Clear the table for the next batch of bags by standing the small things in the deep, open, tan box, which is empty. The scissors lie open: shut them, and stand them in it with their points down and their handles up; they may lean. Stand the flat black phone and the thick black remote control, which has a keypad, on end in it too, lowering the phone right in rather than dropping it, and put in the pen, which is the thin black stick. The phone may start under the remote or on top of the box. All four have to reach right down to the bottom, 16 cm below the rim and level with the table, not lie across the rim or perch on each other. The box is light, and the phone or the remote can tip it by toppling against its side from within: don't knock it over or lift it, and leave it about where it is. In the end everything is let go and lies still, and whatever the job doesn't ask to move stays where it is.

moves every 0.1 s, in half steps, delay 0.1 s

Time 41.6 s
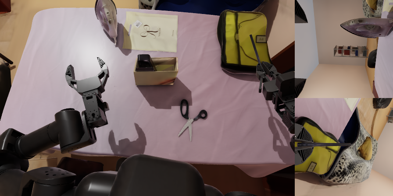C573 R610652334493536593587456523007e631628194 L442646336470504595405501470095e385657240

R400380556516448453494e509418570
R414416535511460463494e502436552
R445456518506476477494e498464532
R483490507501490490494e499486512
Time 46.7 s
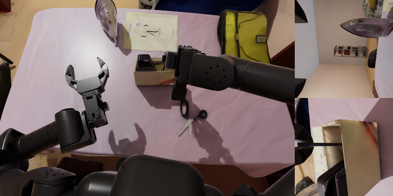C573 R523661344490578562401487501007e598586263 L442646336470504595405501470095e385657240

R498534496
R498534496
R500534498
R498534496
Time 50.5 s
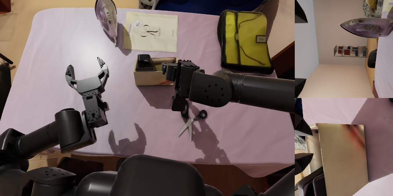C573 R524669336490578562401487500035e602589262 L442646336470504595405501470095e385657240

R507494489
R505494490
R503496492
R506496494500500500527
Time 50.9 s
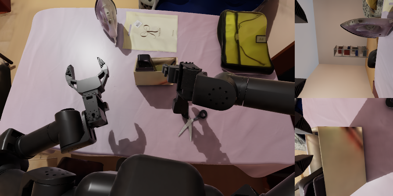C573 R525668334490578562401487500039e603588260 L442646336470504595405501470095e385657240

R505498492500500500527
R505498492500500500521
R505500492500500500508
R506498494
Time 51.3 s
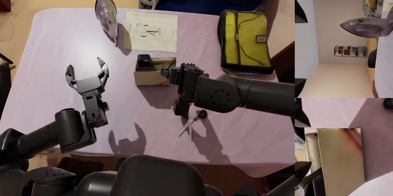C573 R526667332490578562401487500065e605588259 L442646336470504595405501470095e385657240

R505500492
R506500494
R506500494
R506498494
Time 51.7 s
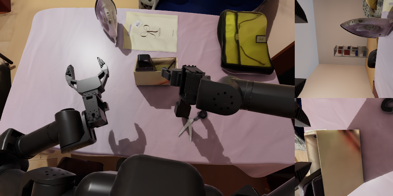C573 R527667331490578562401487500065e606588258 L442646336470504595405501470095e385657240

R505498492
R506500494
R504500498
hold
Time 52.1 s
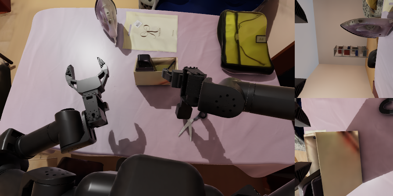C573 R528667329490578562401487500065e608589257 L442646336470504595405501470095e385657240

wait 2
R518526477490506501500e512510495
R561590409462520501500e537536479
R597650322428532499500e559564461
R596660260412534499500e568576447
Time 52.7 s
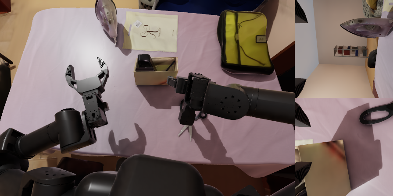C573 R537678317495588547402488513065e612593254 L442646336470504595405501470095e385657240

R568620258418528500500e558570443
R535568325444518502500e537548457
R510524425476506502500e517520481
R501504484
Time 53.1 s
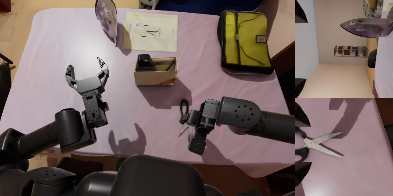C573 R549699277500600501406500533065e622604244 L442646336470504595405501470095e385657240

hold
hold
hold
R500514500
R500526498
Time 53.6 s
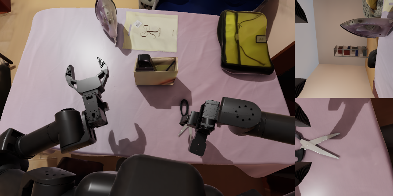C573 R549699276500600500406500533065e622605244 L442646336470504595405501470095e385657240

R500530496
R500530498
R500530498
R500530498
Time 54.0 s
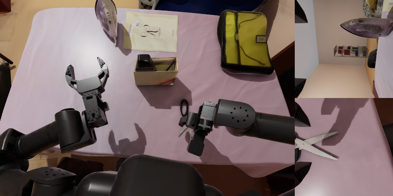C573 R549705276500600500406500533065e622607246 L442646336470504595405501470095e385657240

R500532496
R500526498
R500526496500500500495
R500526500500500500495
